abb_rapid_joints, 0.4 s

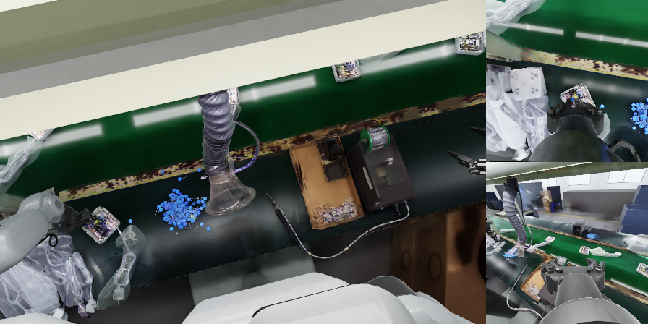R joints 55 -42 -66 94 38 -27 -80, 292 -570 382, 70 41 -58, 48 -87 -4, 89. L joints 131 36 -39 -85 -136 30 -8, 365 474 48, 0 0 -100, 17 -98 0, 10. Camera 171 12 1235, 22 -5 -97, -24 -97 0
T_ROB_R: MoveAbsJ [55.0,-42.2,-66.4,94.0,37.8,-26.7,-79.7], vmax, fine, tool0;
T_ROB_R: g_MoveTo 89.4;
T_ROB_L: MoveAbsJ [130.7,35.7,-39.5,-84.5,-136.1,30.4,-8.4], vmax, fine, tool0;
T_ROB_L: g_MoveTo 9.8;

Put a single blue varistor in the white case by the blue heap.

T_ROB_L: MoveAbsJ [134.3,38.2,-38.5,-82.5,-137.4,27.5,-5.7], vmax, fine, tool0;
T_ROB_L: g_MoveTo 22.4;
